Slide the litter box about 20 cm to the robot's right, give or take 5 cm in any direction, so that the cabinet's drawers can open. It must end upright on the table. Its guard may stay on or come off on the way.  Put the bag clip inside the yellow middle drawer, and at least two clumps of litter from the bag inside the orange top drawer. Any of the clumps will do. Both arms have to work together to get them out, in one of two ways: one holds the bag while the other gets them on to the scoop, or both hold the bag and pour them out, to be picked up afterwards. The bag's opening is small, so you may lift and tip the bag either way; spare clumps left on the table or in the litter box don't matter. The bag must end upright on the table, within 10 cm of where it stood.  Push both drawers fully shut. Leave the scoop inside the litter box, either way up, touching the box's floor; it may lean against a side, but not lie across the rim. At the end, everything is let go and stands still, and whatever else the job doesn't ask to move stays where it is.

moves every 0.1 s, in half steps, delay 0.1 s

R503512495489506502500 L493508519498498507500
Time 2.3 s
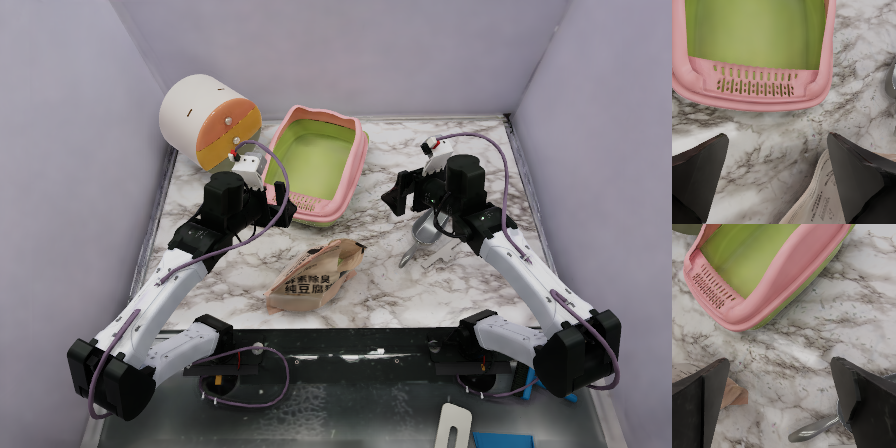C561 R530683375445541573583524550090 L458686369538547580593476470090

R508524491479512503500 L485516537496496517500
R514548480454526505489 L474530570492492531490
R520566472436538505489 L462528594494490542490
R527578464423552503484 L453522610497490548486
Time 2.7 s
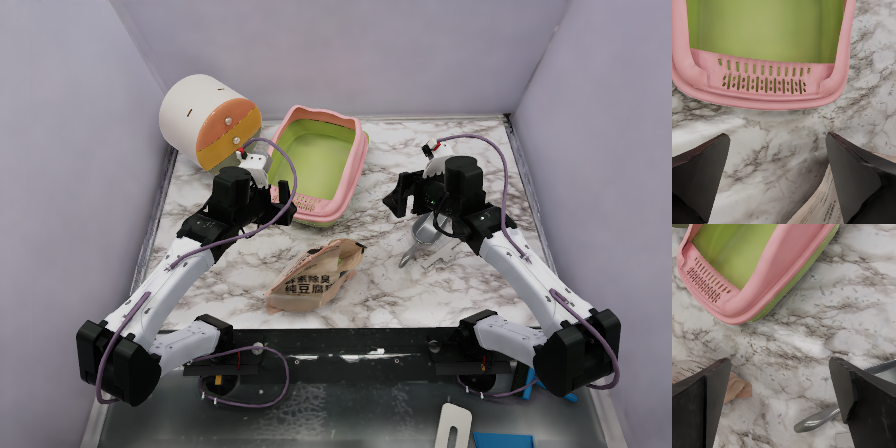C561 R532688373449549570586531541084 L457693373532555577595482473084

R528576459420560503491 L448522614499492551493
R532570454422566499485 L444526612496494554489
R536572450424572495490 L441532609493496553493
R539570447429576488485 L442532601492498552490
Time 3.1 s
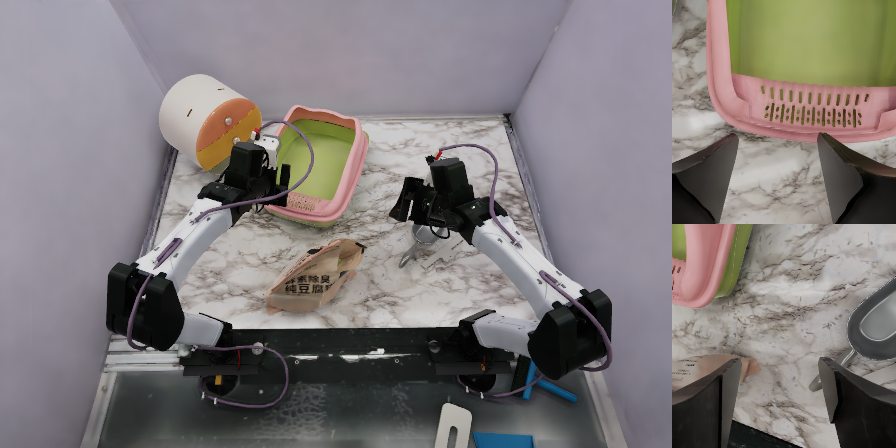C561 R536701367467575557592539503066 L451700390515566574597503477071

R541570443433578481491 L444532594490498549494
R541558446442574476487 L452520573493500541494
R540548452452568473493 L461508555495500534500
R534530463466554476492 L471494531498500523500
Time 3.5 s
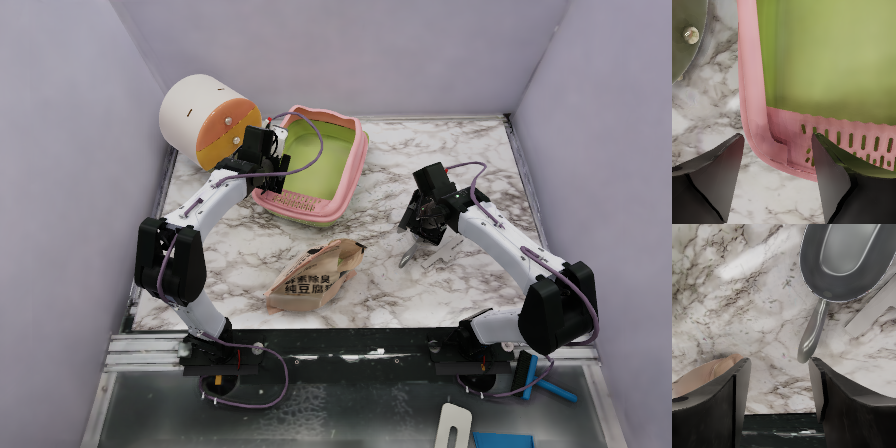C561 R542715359494594533587521456048 L444709404500573568595522476061

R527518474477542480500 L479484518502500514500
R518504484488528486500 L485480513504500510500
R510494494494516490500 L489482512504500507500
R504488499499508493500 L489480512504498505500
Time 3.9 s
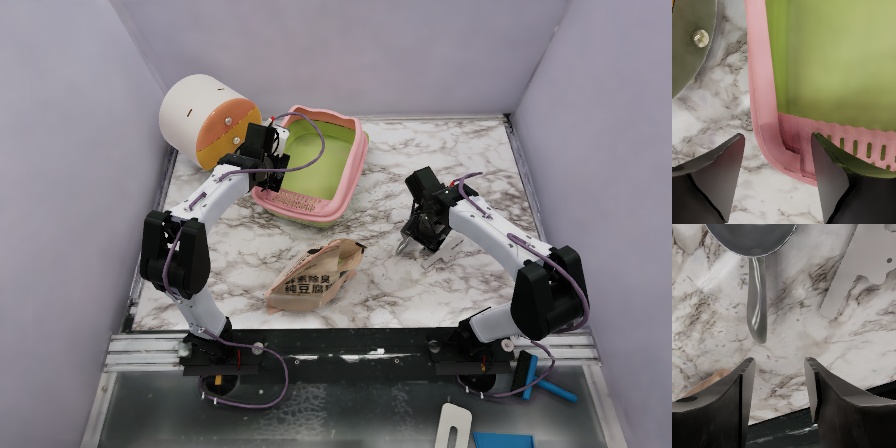C561 R545718356505597523580510441045 L443709405497574567593526475061

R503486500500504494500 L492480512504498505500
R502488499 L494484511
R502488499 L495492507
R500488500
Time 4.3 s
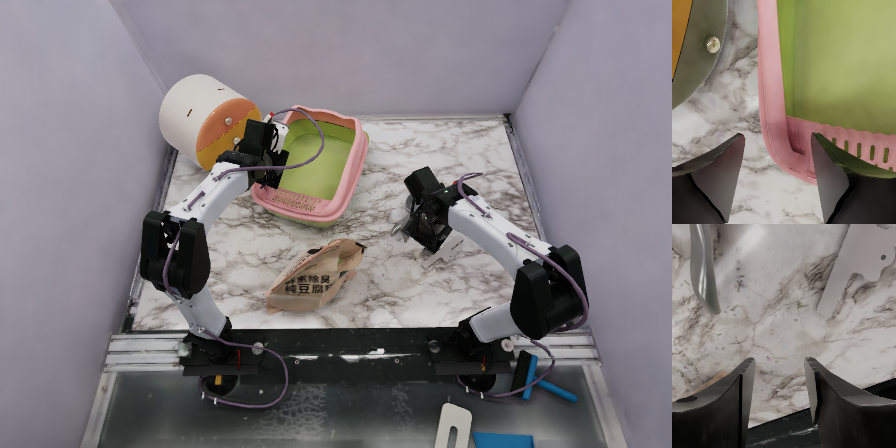C561 R545718356506597523579510439045 L442706406496572569593528477061

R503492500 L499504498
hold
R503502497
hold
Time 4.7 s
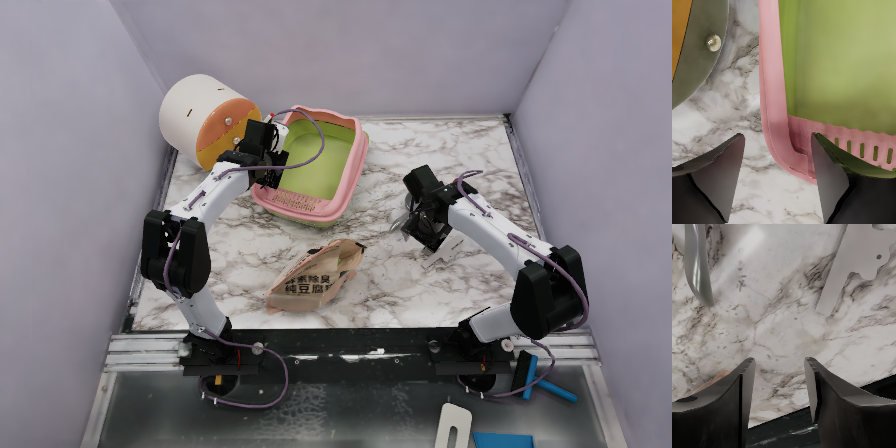C561 R545716356508597524579508439045 L442707406495573568593529476061

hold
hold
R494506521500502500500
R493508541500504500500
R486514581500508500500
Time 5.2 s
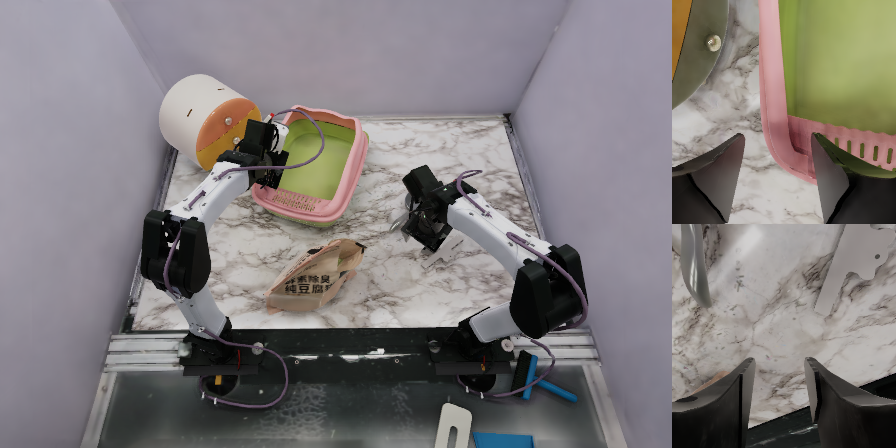C561 R545717356508597523579507439045 L442707406495573568593529476061

R484516615504512502500
R481516628505514503500
R483514624508514503500
R488508593508510503500
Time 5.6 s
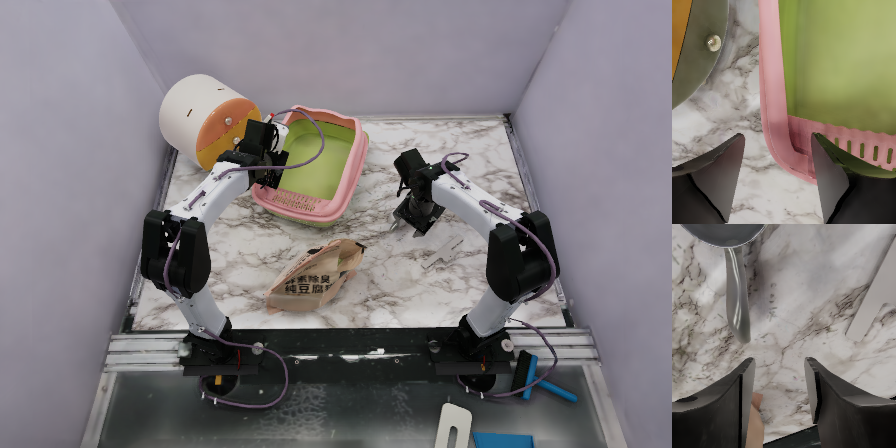C561 R542721371511597520576505435045 L442707406495573568593529476061

R492502570508508503500
R500498543505506503500
R504496526505506503500
R506496516504504502500
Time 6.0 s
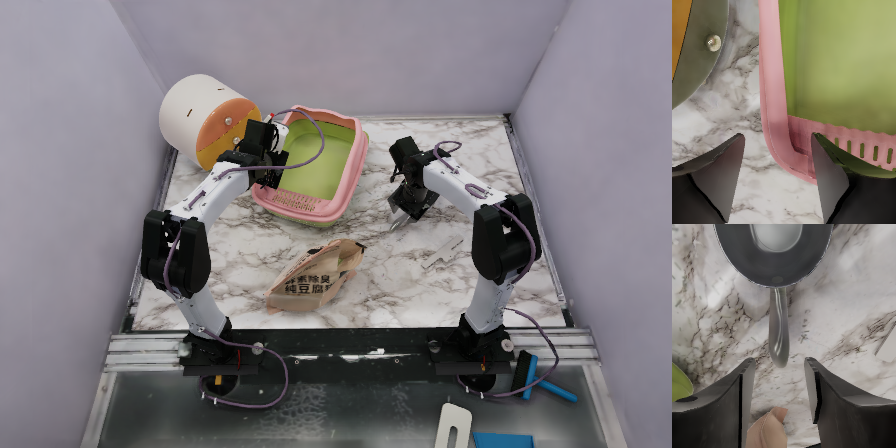C561 R540722380510597521574506434045 L442707406495573568593529476061

R506498510
R506498510
R506498510
R505498509
R502498509
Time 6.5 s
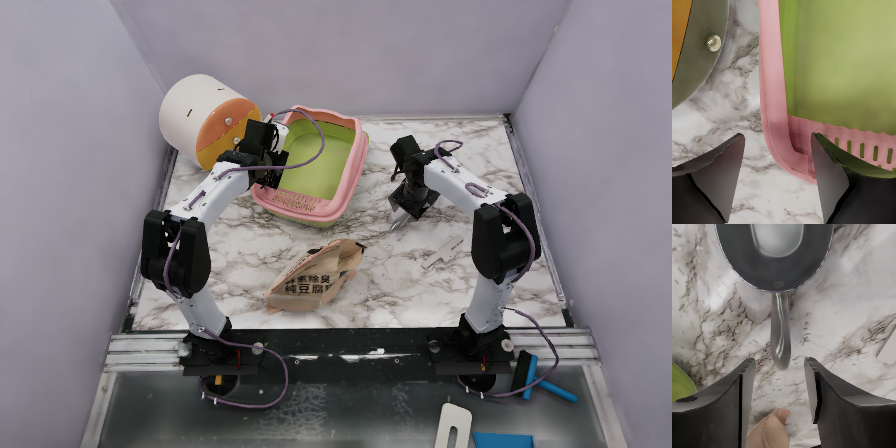C561 R540722381510597521574507433045 L442707406495573568593529476061

R500498506
hold
hold
hold
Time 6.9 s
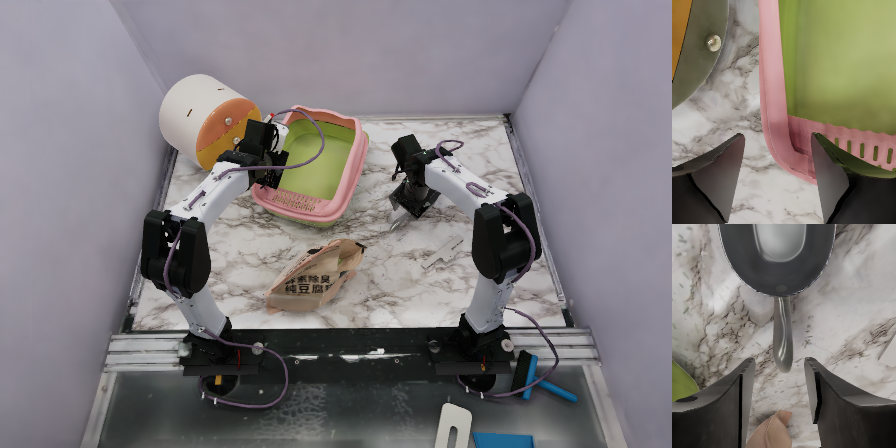C561 R540722382510597522573508433045 L442707406495573568593529476061

hold
R505516509 L498510515
R512532516 L497522530502504499500
R514558522 L495544552
R514582522 L495566571500506500500
R511584512496496498500 L501576574499506498500
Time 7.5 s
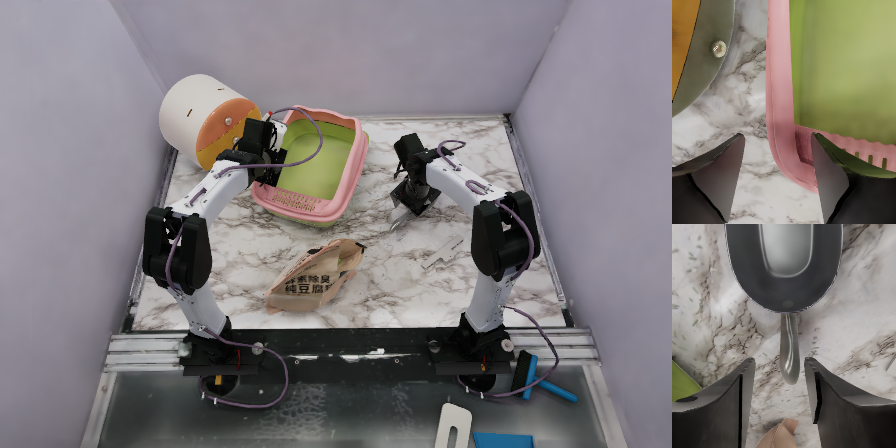C561 R542725386510596525571510431045 L440709410494572569593529478061

R508576503494494500500 L505574570500506500500
R502548499497492500500 L507554557502506499500
R500528494497492500500 L508536549506506498500
R499518490497492500460 L506520534506506498460
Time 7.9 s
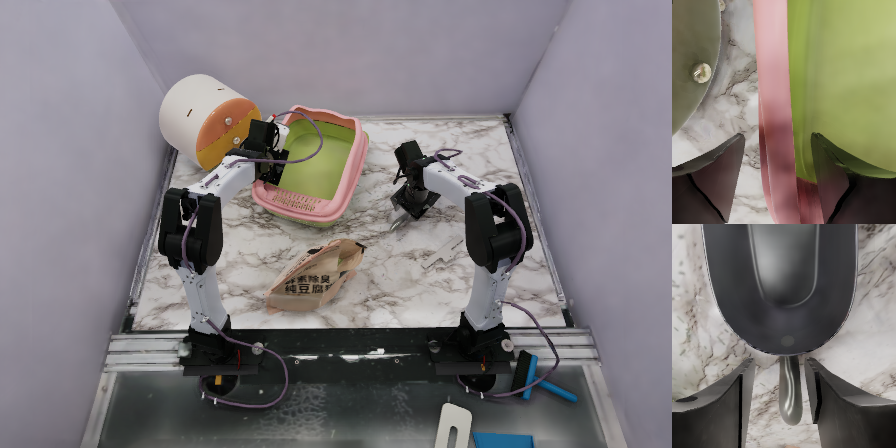C561 R543733388510596524571510430045 L439720418494574567593530476061

R500518484494494500460 L506512522503504497460
R501520483493494498469 L505508514502504499460
R501520483493494498484 L508510509500504497477
R501518483493494498484 L509510508500504497479
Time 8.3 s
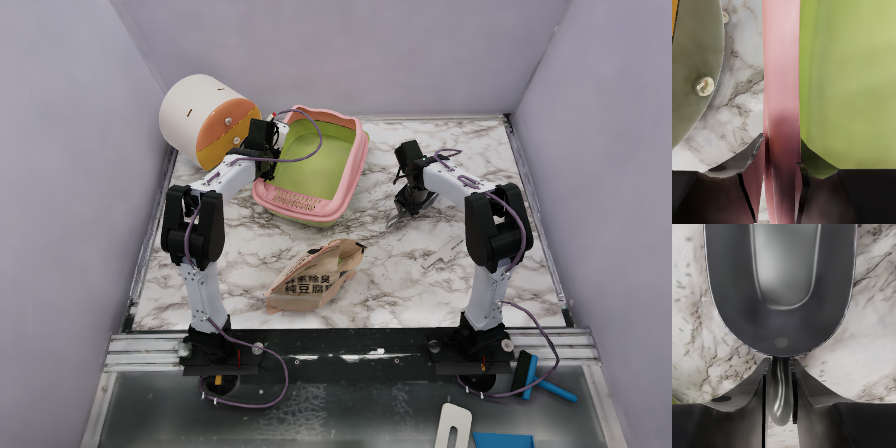C561 R543733389510596525572511431017 L439721421494572569592530477022

R501518483493496498484 L511510506499504496480
R502516485494498500490 L511512504499504496480
R502510487494500500490 L511512501
R504506489494500500490 L510510496
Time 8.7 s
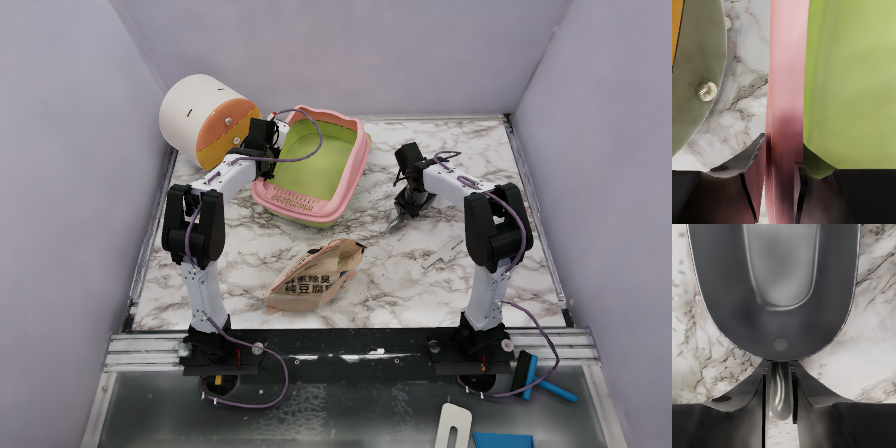C561 R543735388510596525573510432017 L439720422494572569592531476021

R502502490 L509512498
R502502490 L509510498
R501502492 L507510496
R500502494 L507510496
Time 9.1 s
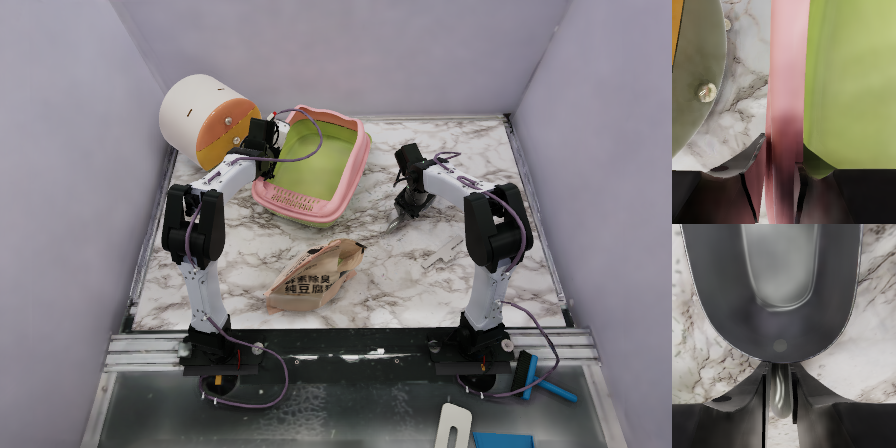C561 R543735388509596525573510432017 L439721422494572570592531476021

R500502494 L505510496
R500502494 L502510496
R502500496 L500510494
L500510494
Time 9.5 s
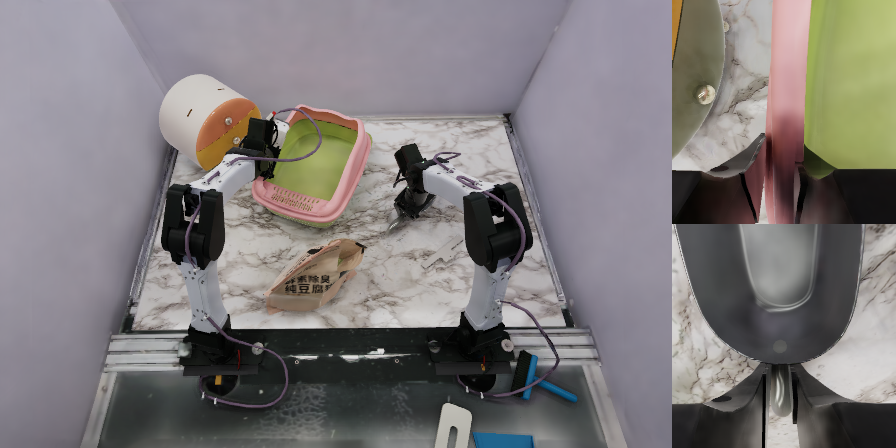C561 R543735388509597524573510432017 L439721423496571570592530476021

L500510494
L500508494
L500508494
L500508494
L500508494
L500508494
R504480499 L500508494
R508462501 L499508493
R515420505 L499508493
R521380518508502501490 L500508494
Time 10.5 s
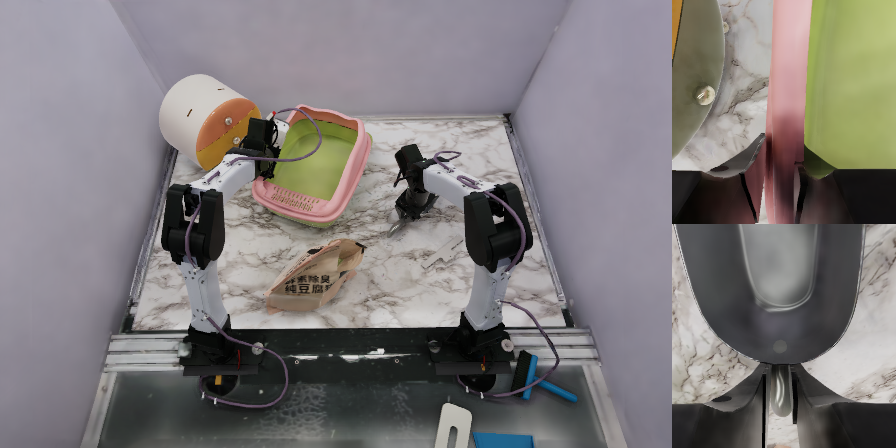C561 R544735384511598518573505432017 L439721423496571570592529476021

R519336537524508503490 L499508496
R518306548536512505490 L499508496
R510294566544518504490 L498508494
R507292584546522505490 L499508496
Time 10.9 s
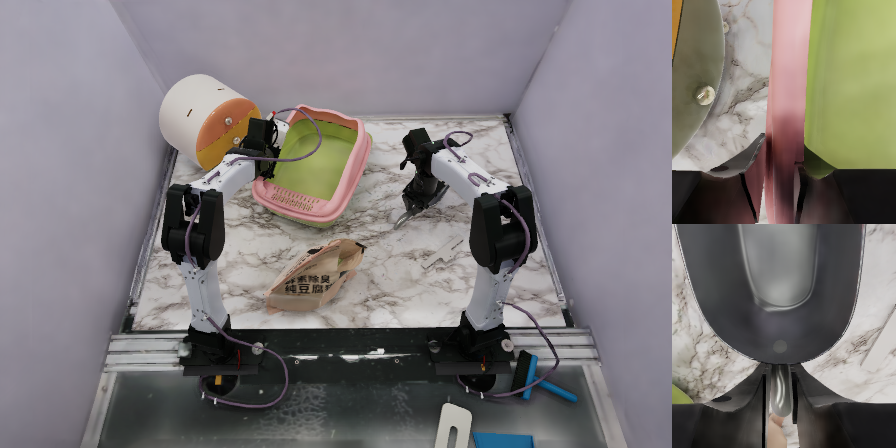C561 R547720385511598515572502431017 L439721423496571570592529476021

R504310605548528503490 L517508496
R506338611545532503490 L536506495
R510382600537532500490 L563506496
R512404587533530498490 L587506496
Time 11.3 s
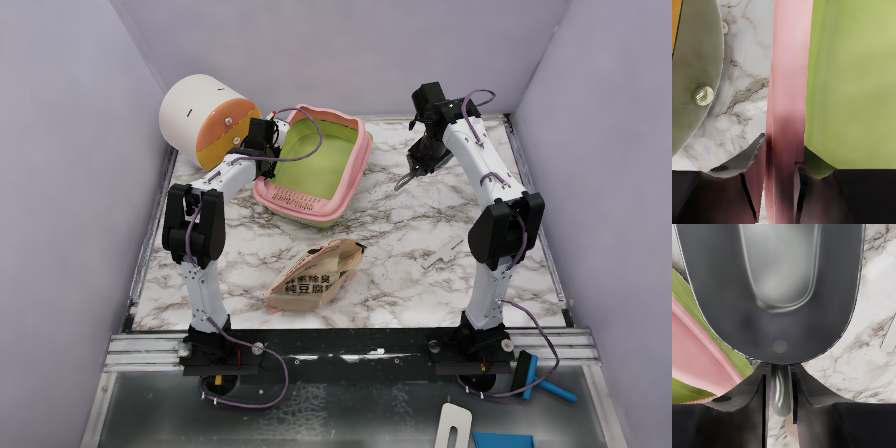C561 R546693398510594532565518426017 L440721423495571570593529477021

R512420566530526498490 L601508491
R513422558531524499490 L604508486494502502490
R513434542530518501490 L599508483493500504490
R512446535527514500490 L595510484493498504490
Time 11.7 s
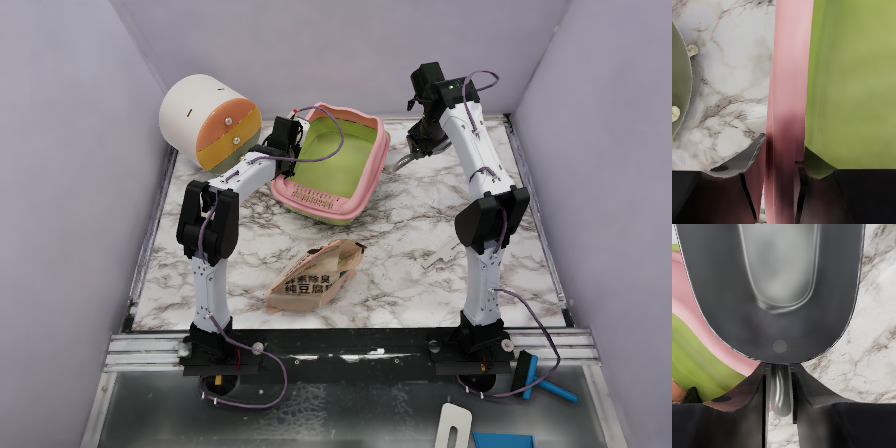C561 R546686406514593535559520422017 L457720425497570572593529476021

R511454531526512499490 L592510484491498502490
R509456535527512500490 L589510483491498502490
R507454539528510502490 L589510481493500504490
R504452541530510501490 L589510481493500504490
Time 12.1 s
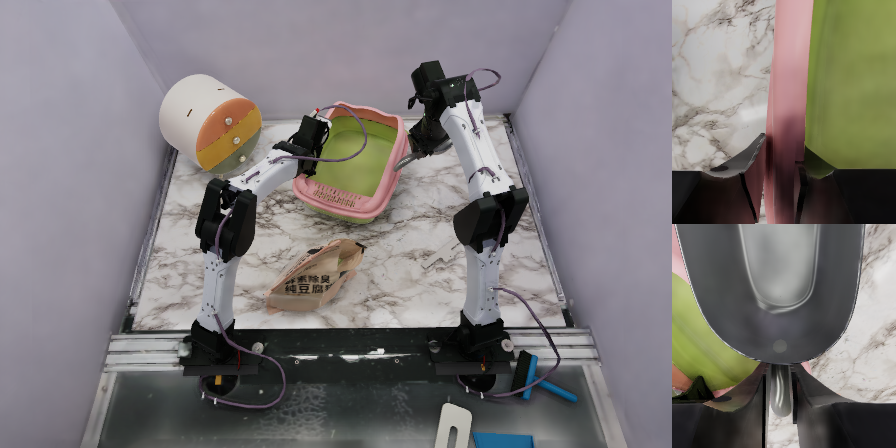C561 R547686404515593533558519420017 L471720426496570572593529477021

R503454540528508502490 L591510479493500504490
R502460536525506502490 L589510481493500504490
R500476527518504503490 L574510481493500504490
R497484518513502502490 L557510480491500505490
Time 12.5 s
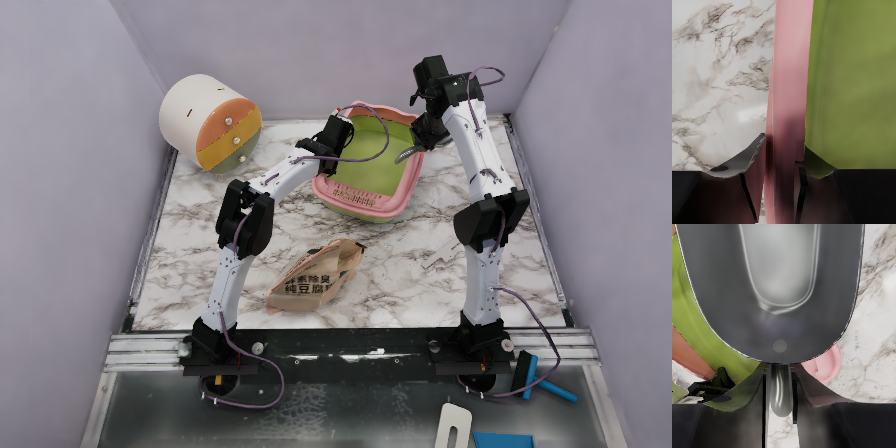C561 R548683408517590540555525420017 L483720426496569572593529477021

R498488510508500503490 L530510479491500505490
R498490501 L513510481491502505490
R499494496 L503510482493502504490
R501496492 L503510482494504505490
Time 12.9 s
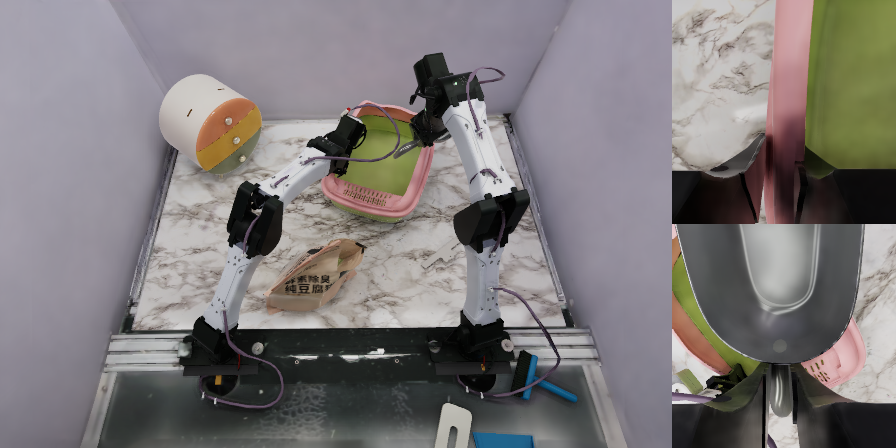C561 R547681411516588544554529421017 L489720426495570572593529478021

R499496490 L503510482494504505490
R499496493 L503510482492504507490
R498498494 L501510483494502505490
R499502496 L501510483494502505490
